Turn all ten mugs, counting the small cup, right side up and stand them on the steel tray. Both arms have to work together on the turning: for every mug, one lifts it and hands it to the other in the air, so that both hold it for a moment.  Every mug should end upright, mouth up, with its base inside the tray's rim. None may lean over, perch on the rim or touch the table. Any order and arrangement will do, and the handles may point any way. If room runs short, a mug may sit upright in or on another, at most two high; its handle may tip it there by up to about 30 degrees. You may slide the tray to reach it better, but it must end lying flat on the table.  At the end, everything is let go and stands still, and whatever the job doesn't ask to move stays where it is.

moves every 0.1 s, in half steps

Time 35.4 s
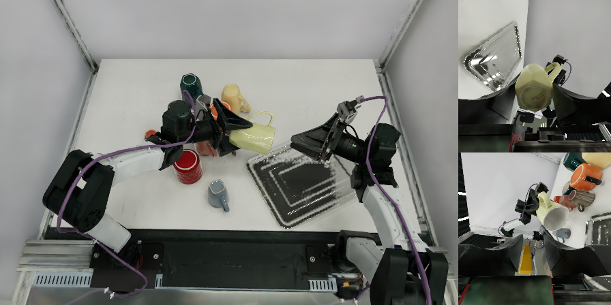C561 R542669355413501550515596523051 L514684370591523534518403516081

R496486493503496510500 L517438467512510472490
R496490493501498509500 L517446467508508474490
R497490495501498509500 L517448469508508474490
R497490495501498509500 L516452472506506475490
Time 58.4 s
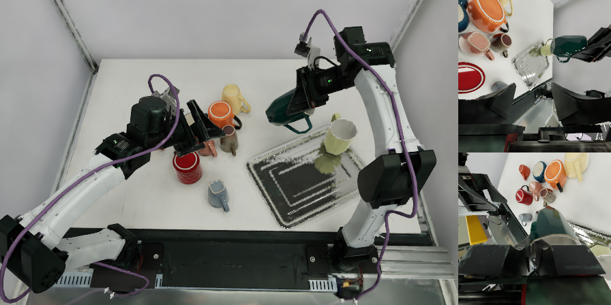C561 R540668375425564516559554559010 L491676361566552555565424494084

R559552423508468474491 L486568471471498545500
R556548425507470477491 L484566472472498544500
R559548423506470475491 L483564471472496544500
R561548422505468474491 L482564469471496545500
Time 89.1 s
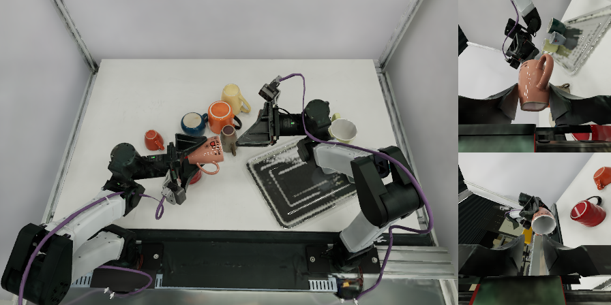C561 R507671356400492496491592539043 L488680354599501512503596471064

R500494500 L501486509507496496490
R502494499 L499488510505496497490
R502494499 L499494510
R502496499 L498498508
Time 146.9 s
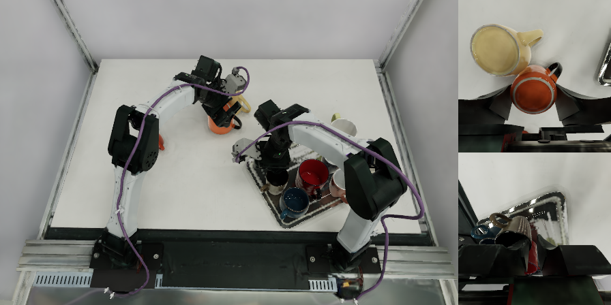C561 R535719358477597496492502600019 L496723413549582528550500413086

R509456492498500497500 L489480485494498506490
R512418486 L489446481492500507490
R500398493494510510500 L487412478488500507490
R488392500493522523500 L487378478486500508490
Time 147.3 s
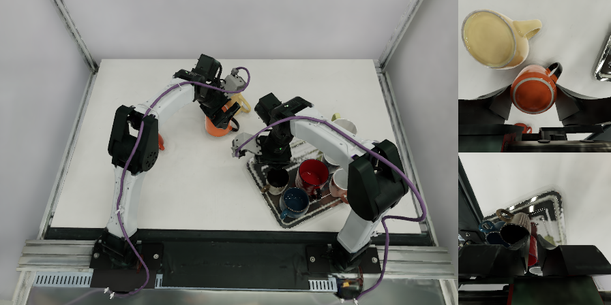C561 R535710359475597496493502600019 L493720410544586523551497414086

R485426502489528532500 L500354493493498495490
R479460500486528536500 L507352496494494485490
R476482498489522532500 L505380488492494482490
R469484502489524537531 L512404488487488470490
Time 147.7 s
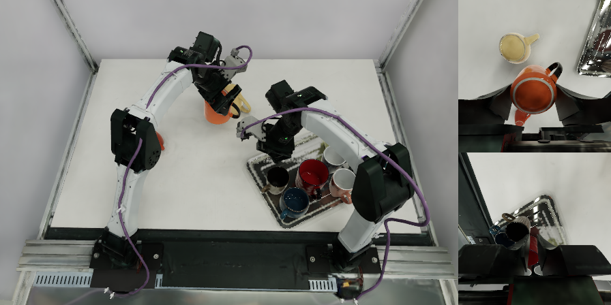C561 R534705360463593497505506600019 L494704411545586524553496415086

R466484506489526541531 L523418491489486458490
R466478513488530547523 L526428489485482451490
R465476516489532548500 L528426488485480446490
R462470518488532551500 L530410485487478443490
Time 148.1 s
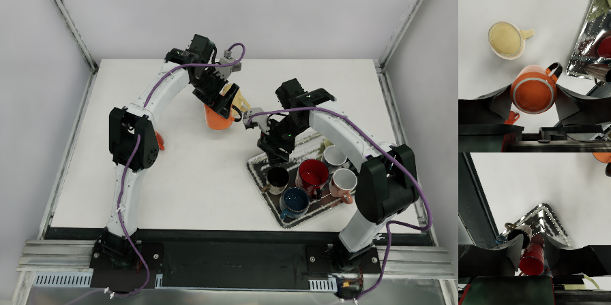C561 R531705362446584499520515597050 L494707407551584516562476425086

R462468518488532551500 L538386485493480437490
R461464521489530553500 L542370485495480433490
R462462522489530553500 L545368485497480432490
R462460522487528554500 L545372485495482433490
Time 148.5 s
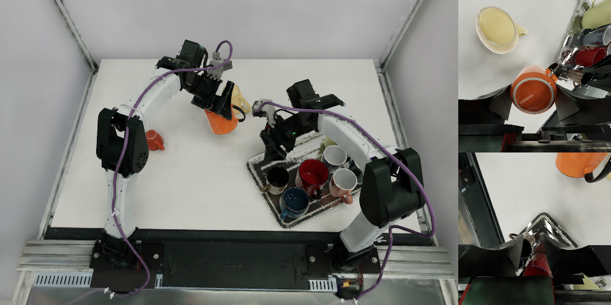C561 R528703364430571504532527591051 L496704402563576515566456439086

R463456524487528554500 L544378484494482434490
R467454526488528555500 L542376485492484435490
R468452528490528554500 L542374485492484435490
R472450531489526553500 L539368484494486434490
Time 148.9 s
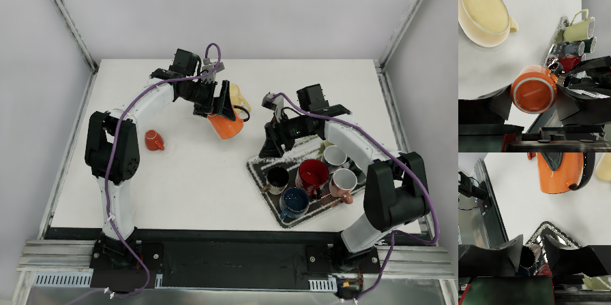C561 R525702367418556512540542582051 L499702397574566515565437457086

R472446535489524553500 L539364484494486434490
R477448539487524554500 L535362484494488434490
R479452540486524552500 L533360485494488434490
R484450540486524552500 L527362487495490436490
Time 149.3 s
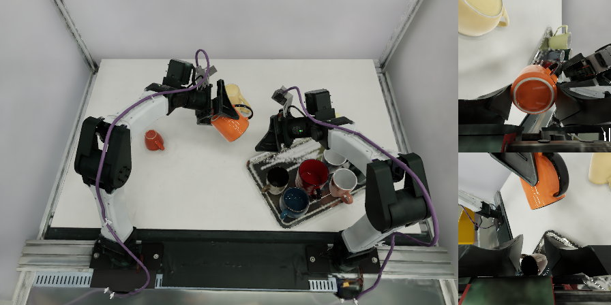C561 R523700371410539520541559570051 L502699392583553518556421476086

R487446540486522552500 L521362485495490436490
R490444543488524551500 L518360483495492436490
R496444544488524551500 L513360483496492438490
R499448545487526549500 L510360482497494439490
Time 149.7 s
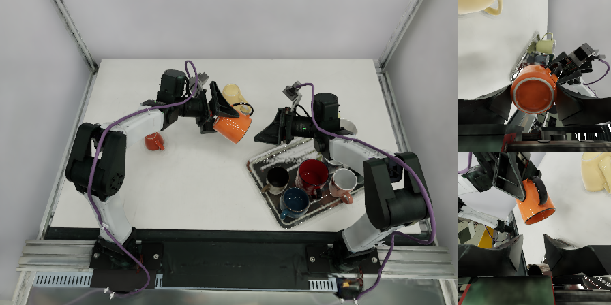C561 R522695376407521530535573558051 L504696389589540522542409496086

R502452543488524547500 L509360483501496442490
R502454536493522539500 L506366487507498449490
R501452534494522541500 L503368489508494451490
R501452530491522545500 L498370489506490450490
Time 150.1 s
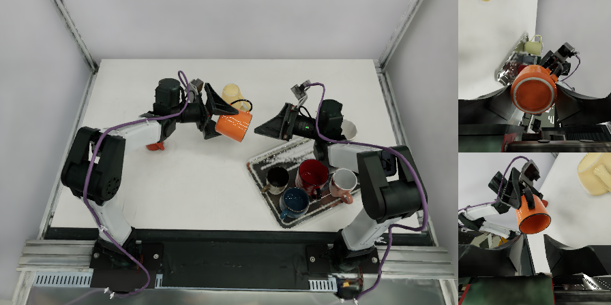C561 R522691379407506537525584548051 L504692387592528526526404511086

R500460528489520541500 L497380488503492454490
R500466523489518537500 L497388490502494457490
R500466521492514530500 L499394494507496464490
R500470516498512520500 L499398498515500470490
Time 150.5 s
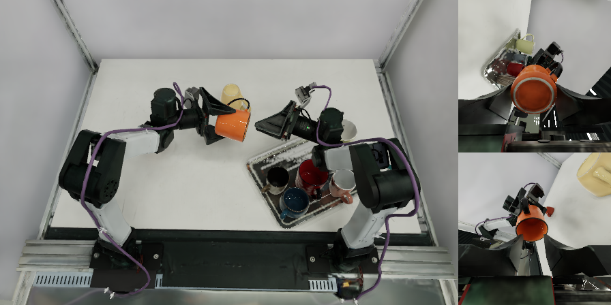C561 R522688381410496543515591539051 L504690384593521529513404525086

R502480515501508513500 L498402501522502478490
R500490512502508508500 L498404504528502481490
R502494511503506505500 L499408503529502483490
R500498512504506502500 L498412501530504485490
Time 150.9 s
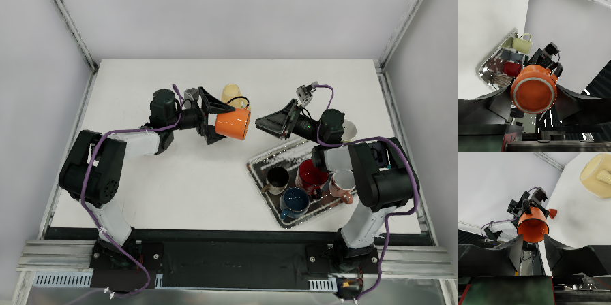C561 R522686381411493544512591539051 L504688385594518530510404527086

R502500511503506501500 L498414501529504486490
R501502509503506501500 L498420501528504488490
R500500507 L498434501524504490490
L500454504519502493490
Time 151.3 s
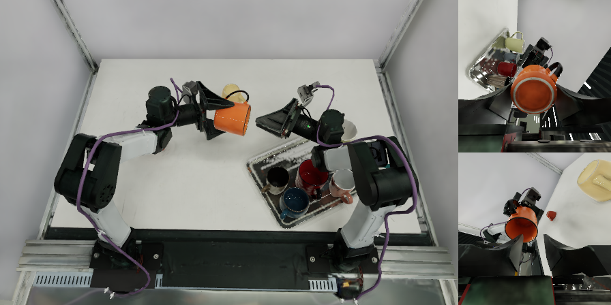C561 R522686383412492547512591539051 L504680384595511530506402518086

L501474506511502496490
L501492506
L500504504
L500508504
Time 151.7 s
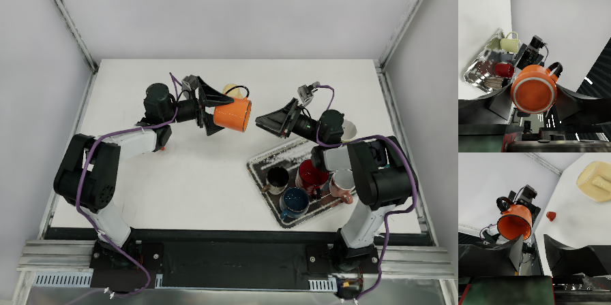C561 R522686383412492547512591539051 L504676384595507529504401513086

L500510504
L500510504
L500510504
L500510504
L500510504
L500510504
L500510504
R481490499503502501500 L500510504
R462482499504508500500 L502508503
R441486509504508500500 L501506502
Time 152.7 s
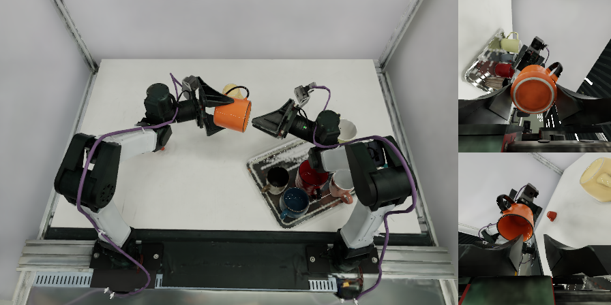C561 R518686382412492546513591540051 L504677384595508529504401514086

R432494522502508499500
R442490532502508499500
R451488538500508500500
R475490529500508500500
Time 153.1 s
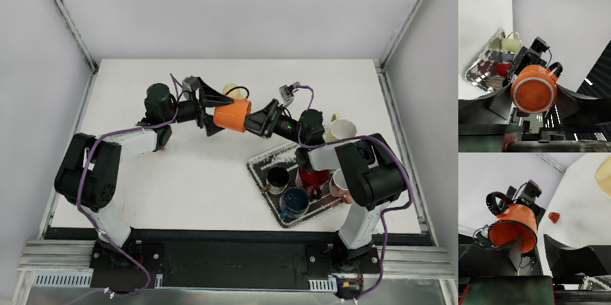C561 R508686382412492546513590541051 L504677384595509529504401514086

R493486516501504502500
R503488512501504502460
R504486511501502502460
R503486512502502503461
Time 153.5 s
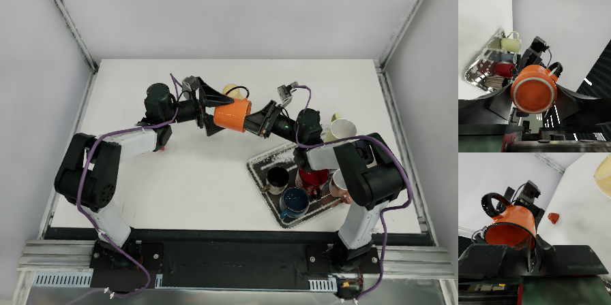C561 R507686383412493548514591539011 L504677384595508529504401514086

R503484510502502503488
R502484508504500502491
R502482508508500502492
R502484508508500502492
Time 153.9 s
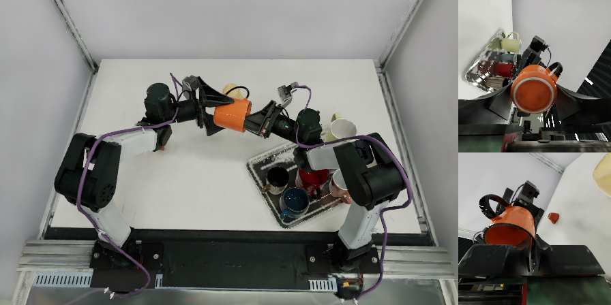C561 R507686383412493548513592538010 L504677384595508529505401513086

R499484505507500500492 L500502500498498501514
R499484505507500500492 L500502500498498501506
R500484504507500500492 L500502500498498501506
R500484504504502502494
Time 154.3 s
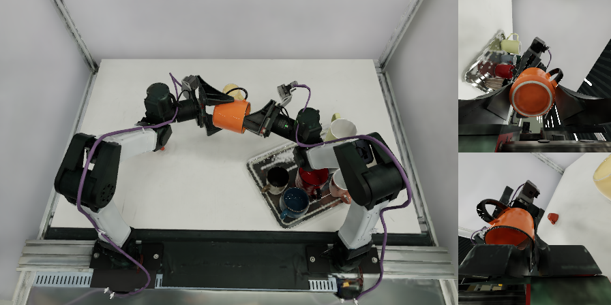C561 R507686383412493547514590540007 L504677385595508530504401514091

R499486503502500503494 L498504497
R501486502500500504494 L498504497
R513486499 L486504492500502500500
R526486494503498505494 L474504487498504501500
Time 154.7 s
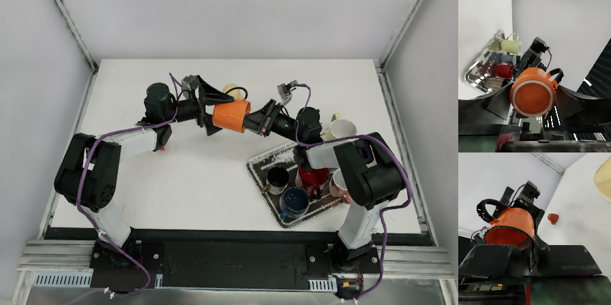C561 R507686384412493547514590541007 L503677385595508531504401514091

R535488493 L464506486
R540488488503496505494 L458508483498506501500
R538492485 L461514481497506502500
R533498481498496504494 L465520479495508503500
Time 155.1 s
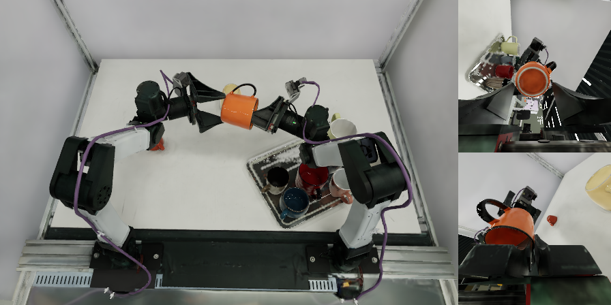C561 R513685386413491548514590542007 L498674387594507532503401512091

R543516482492496486494 L464534493501512513500
R554530485489494469494 L459548510510516524500
R559538482486494457494 L470556524520518534500
R557536478488492449494 L487554533529520538500
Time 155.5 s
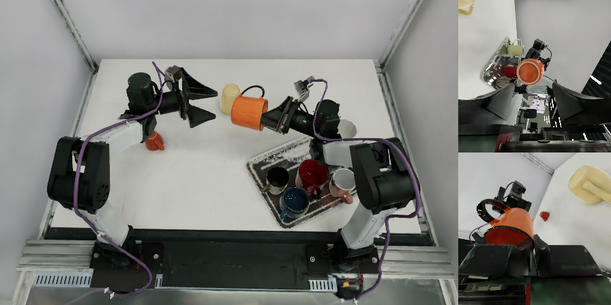C561 R522688387413504549525589538007 L492674391594512532512401503091

R546534475489492446494 L506568529530520543500
R542540469487492443494 L511582526529520546500
R543546459485490439494 L512586521529522546500
R546548452482490438494 L513582522532522546500
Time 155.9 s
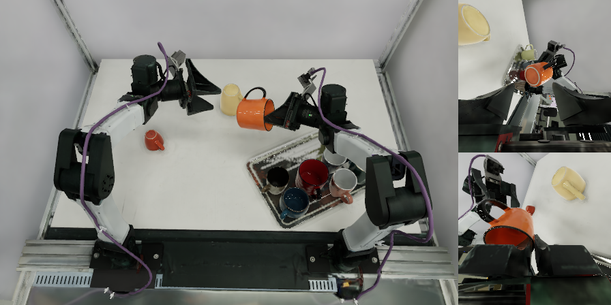C561 R528691387417527548548580537007 L493678398593523529529406482091

R545550450481488439494 L511580523532520546500
R544550449479486440494 L508578525534520545500
R543546447480482442494 L505578525532520546500
R542542445481480444494 L504578526532520546500
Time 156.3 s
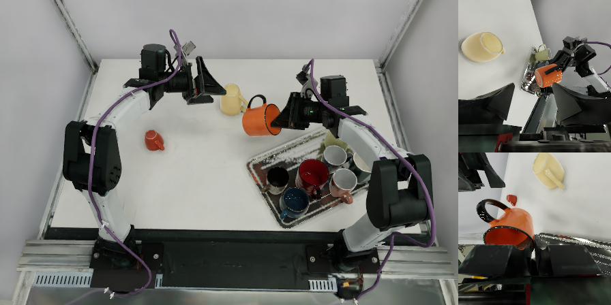C561 R534695386427552545568563537007 L494682404589535529544420460091

R542542445479480445494 L502576527532522546500
R543548447477480444494 L502576527532524546500
R545550446473480446494 L501574530530524547500
R542546445473478446494 L501574530530524547500
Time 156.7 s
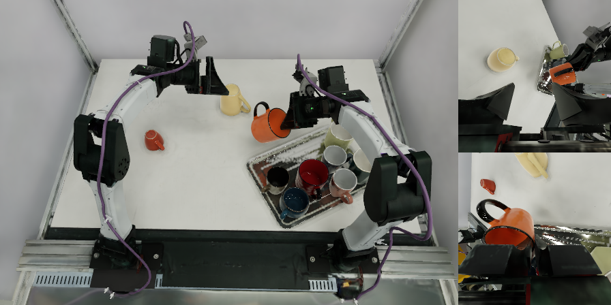C561 R542698385442572539581544539007 L495686411583546530554440442091

R544542444474480448494 L500572528530524547500
R545538446474480448494 L500572528528526548500
R546540448474480448494 L498570529528526548500
R546540452473482446494 L498568532528526548500
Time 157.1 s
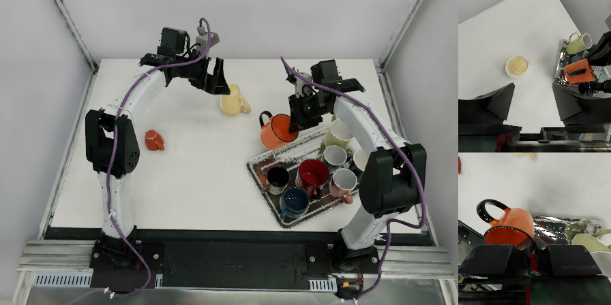C561 R548701383461586533587524543007 L496690418576556533558464427091

R546544457473482446494 L497570527527526549500
R545544458472484449494 L496570525523524547500
R536536458475486461494 L497566515516520539500
R530528459478490471494 L498564508508516530500
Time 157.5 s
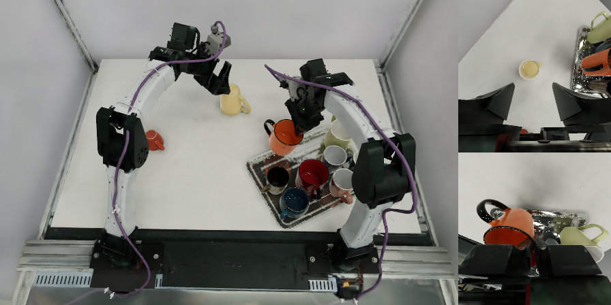C561 R553706384479594527588506547007 L496694424568563537556487418091

R521522460481494479494 L498562504504512523500
R513516462482494485494 L500556504503510517500
R508516465481494488494 L505554504501510513500
R507518464481494488494 L510552506500510512500
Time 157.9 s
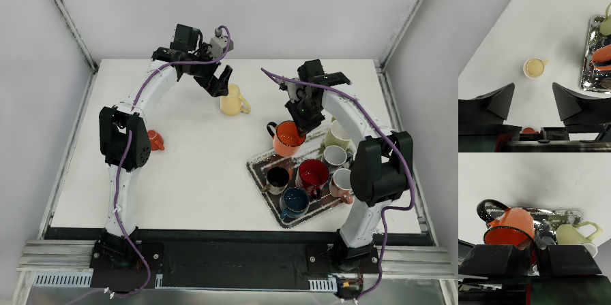C561 R556707384486595526588500548007 L495696426564566538555495416091

R507518464481496488494 L513552506502510511500
R507518461481496491494 L514550508501510509500
R506516462482496492494 L513542502500508507500
R503514461481496495494 L512538500499508505500
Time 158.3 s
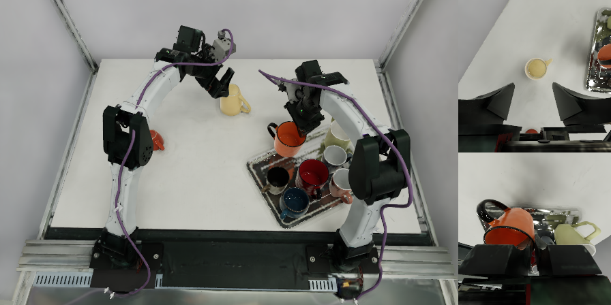C561 R556708384489596526588497548007 L495699427563568539553499415091

R503512461481496495494 L511534498498506504500
R502510460482496497494 L511532498497506502500
R502510460482496497494 L512532497497506502500
R501510458482496497494 L512532497497506502500
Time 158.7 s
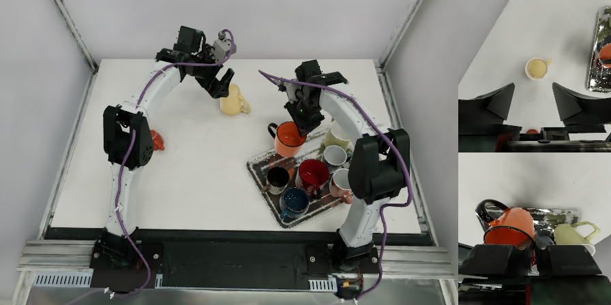C561 R557708384489596525588497548007 L495700427562568538553499415091

R500510461482496497494 L511530496497506502500
R500508465485496497494 L509522495497506502500
R501508474488498500494 L505510497
R503504485493500500494 L501500497
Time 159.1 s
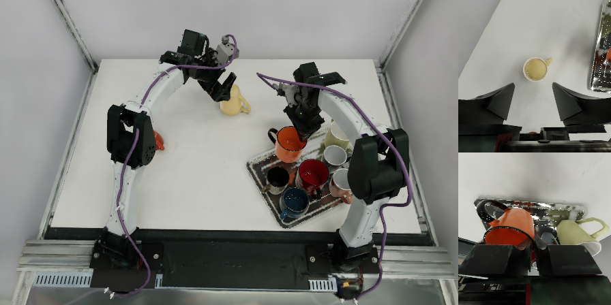C561 R557709380491598519587499550007 L496704427562569536551499414091

R500504493 L501496497
R500504496 L501494497
L501494497
L501494497
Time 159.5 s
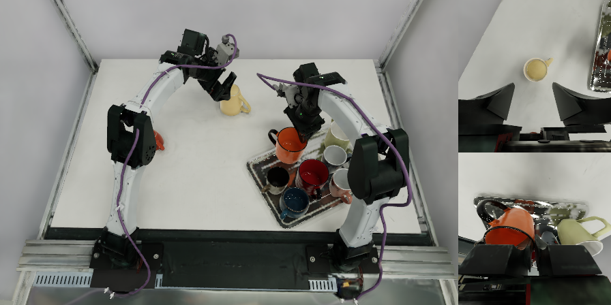C561 R557709380491598518587499550007 L497703428563569537551500414091

L500498496
L497502495
L497504495
L495504496
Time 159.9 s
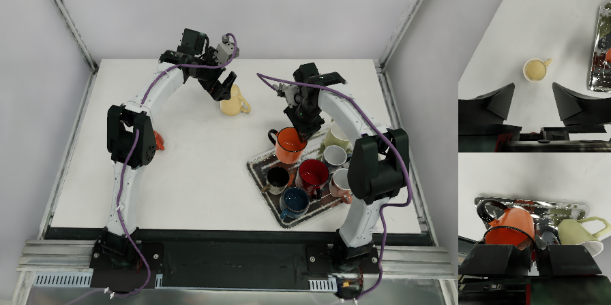C561 R556709380490598518587499550007 L497703427563569536550499414091

L496504498
L497502499
hold
hold
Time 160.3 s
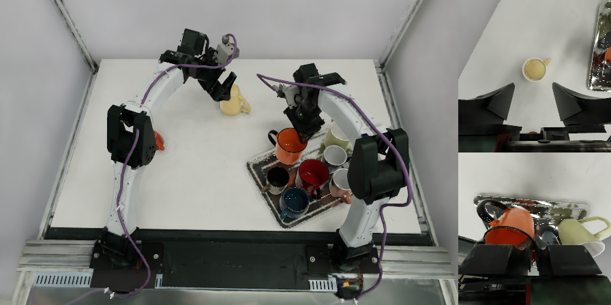C561 R557709379490598517587500550007 L497703427563569535550499413091

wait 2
R500508493503506501494 L514522496501508497500
R499518482504510500494 L531544493501516497500
R499526475503512501494 L536564498501514497500
R499516475506512503494 L538586506500508500500
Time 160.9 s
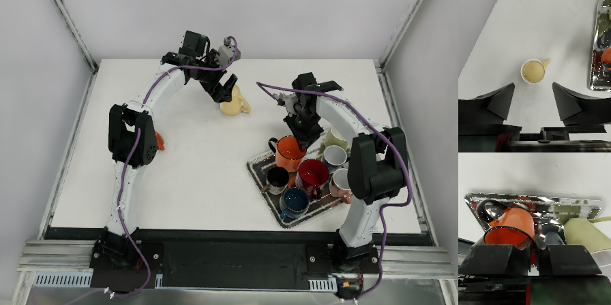C561 R557717375492599513588501547007 L499707427565569533547498412091

R498502492511508503494 L536594509501502502500
R498496504514504504494 L534586515503498501500
R496494509511502503494 L532572518
R498498508508500502494 L528560523507496500500
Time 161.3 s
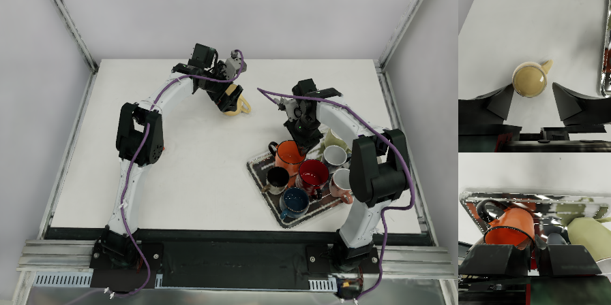C561 R557719374491599514589501545007 L503718427565569530545497411091

R499500505507500500494 L524552521504496500500
R499506505507500500494 L522548517504496500500
R499500503 L512528512
R499496503 L504508507503496501500
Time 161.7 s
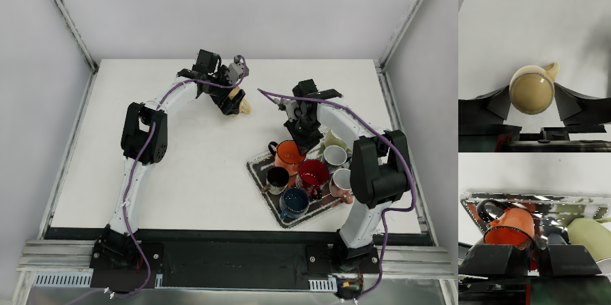C561 R557719374491598516589501546007 L505725429566569531544498410091

R499496503 L500498504503496501460
R499496503 L500498504503496501460
R499496503 L501498502502496499460
R499496503 L501498502502496499460
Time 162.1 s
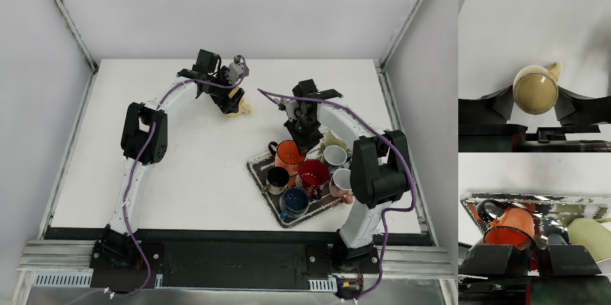C561 R557719374491598516589501546007 L505725429565569531544498410080

R499496503 L501498502502496499460
R499496503 L501498502502496499460
R499496503503502501514
R499496503502502499513
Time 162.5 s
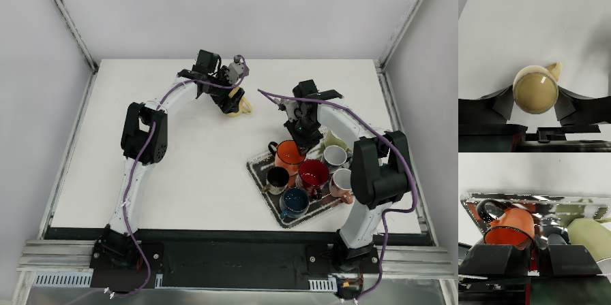C561 R557719374490598517589501546013 L505725430566568532545498411080

R499496503502502499512
hold
R502498496
R504498495
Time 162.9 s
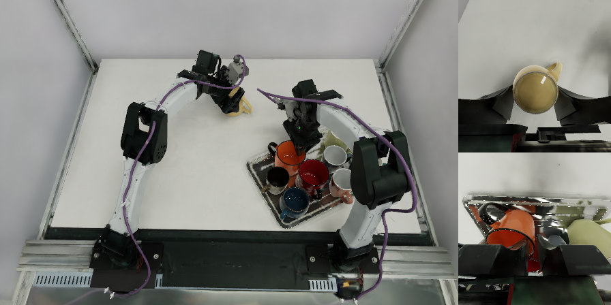C561 R556719375490598518589501545019 L505725430566568532545498411080

R506458490496500498500 L496468493498498504490
R507418484 L494436490494498506490
R493392488501506513531 L495404484488496491490
R478384494507514528531 L500374484483494475490
